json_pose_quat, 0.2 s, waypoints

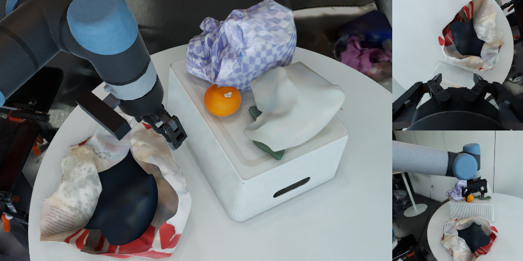R 568 -6 267, 14 14 -98, -85 52 -5, 85. Camera 726 -424 888, -12 57 -82, 98 21 0
{"arm": {"position": [0.568, -0.006, 0.267], "rotation": [0.097, -0.489, 0.867, 0.027], "gripper": 0.085}}

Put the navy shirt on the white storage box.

{"arm": {"position": [0.543, -0.063, 0.235], "rotation": [0.138, -0.454, 0.878, 0.064]}}
